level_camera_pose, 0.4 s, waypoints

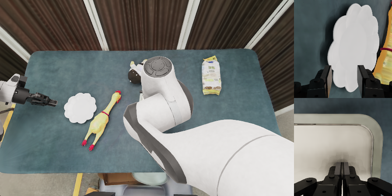R 27 666 231, 1 100 2, -8 2 -100, 1. L -480 770 298, 77 64 -3, 64 -77 -3, 30. Camera 845, -1 92 39, 100 1 0
R507667308501600502492502400001 L380693325577564497564423497030

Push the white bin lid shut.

R506660305500600500491500400000
